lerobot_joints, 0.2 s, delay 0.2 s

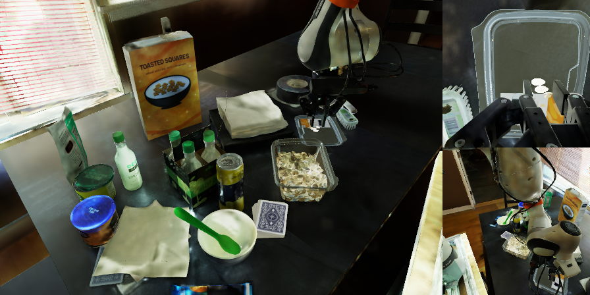R joints -24 30 -8 -132 11 162 16, 428 -282 37, 0 0 -100, 84 54 0, 29. Camera 206 496 533, 49 -63 -60, -81 -58 -5
{"j1.pos": -23.9, "j2.pos": 30.4, "j3.pos": -8.3, "j4.pos": -132.2, "j5.pos": 11.3, "j6.pos": 161.9, "j7.pos": 16.4, "grip.pos": 33}

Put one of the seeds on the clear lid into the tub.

{"j1.pos": -24.1, "j2.pos": 31.7, "j3.pos": -7.9, "j4.pos": -132.3, "j5.pos": 11.8, "j6.pos": 163.2, "j7.pos": 16.1, "grip.pos": 33}
